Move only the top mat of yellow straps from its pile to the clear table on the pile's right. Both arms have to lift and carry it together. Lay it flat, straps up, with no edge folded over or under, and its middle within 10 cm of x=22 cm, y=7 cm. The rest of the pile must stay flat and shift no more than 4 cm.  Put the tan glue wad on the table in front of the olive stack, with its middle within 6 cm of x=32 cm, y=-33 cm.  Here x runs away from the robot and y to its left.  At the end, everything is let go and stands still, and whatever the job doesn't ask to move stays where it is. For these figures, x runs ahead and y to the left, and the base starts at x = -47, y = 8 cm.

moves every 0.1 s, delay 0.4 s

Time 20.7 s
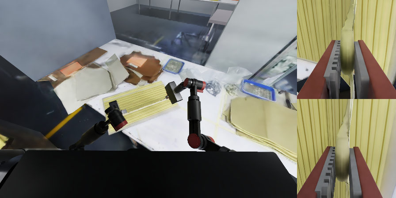C553 R531654371483591538535541416009e546607276 L441653333484591539536542417009e406626271 E500554

R497488507506499503500 L497488506506499503500
R496488507506500502500 L496488506506499503500
R497492506504500502500e506505499 L497491504504500502500e509503490
R497492506504499502500e507505501 L497492505504500502500e512503487
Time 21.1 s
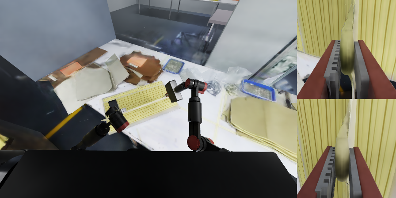C553 R530649374480587544534549420009e545608275 L440649335481587545534549420009e409626270 E500554

R498491508505499502500 L497491505505499502500
R497489509505500502500 L497489506505499502500
R497489509505500502500 L497489507505499502500
R496489508506500502500 L496489507505499503500e509502491
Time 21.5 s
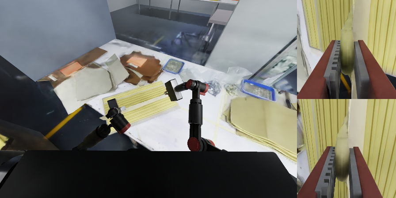C553 R529645376476583550533556424009e546609273 L439645338477583552533556424009e410626269 E500554

R496489508506499502500 L496489507505500503500e512502488
R498494505503499501500 L498494503503500501500
R497494506503499501500 L498494504503499501500
R496492509504499502500 L496492507504499502500
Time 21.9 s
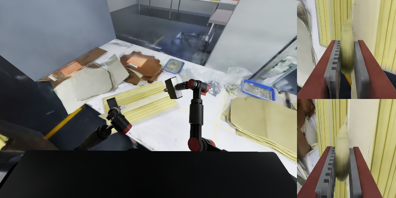C553 R527640380474578557532563429009e546610273 L438640340474578557532563429009e411626268 E500554

R495491511504499502500 L496490509505499502500e508501492
R495491511504499502500 L496490509505499503500e511501489
R496491511505499502500e506503502 L496492507505499502500
R495491510505499502500e506503502 L496491508505499502500
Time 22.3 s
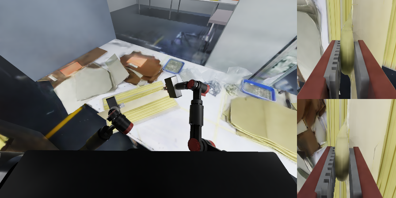C553 R525637383471574561531567433009e546610273 L437637342472574561531567433009e414627265 E500554

R496492510505500502500 L496491508504499502500
R495492510504499502500 L496491509504499502500e509500494
R495492510504499502500 L496492509504499502500e511500491
R495491511504499502500 L496493507504498502500
